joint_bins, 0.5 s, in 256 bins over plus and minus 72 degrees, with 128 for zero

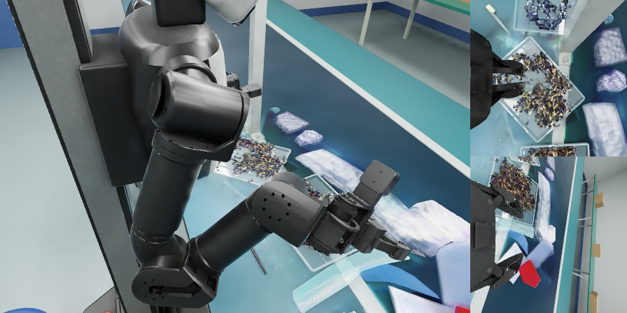R joints 20 -8 -27 -154 19 71 60, 372 -335 225, 77 21 -60, 27 -96 1, 92. L joints 23 47 7 -127 119 62 78, 241 297 62, 17 1 -99, 7 -100 0, 14. Camera -92 -696 812, 25 75 -61, 95 -32 0

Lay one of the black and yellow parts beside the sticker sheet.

128 128 128 128 128 128 128 255 128 131 123 128 126 116 126 39
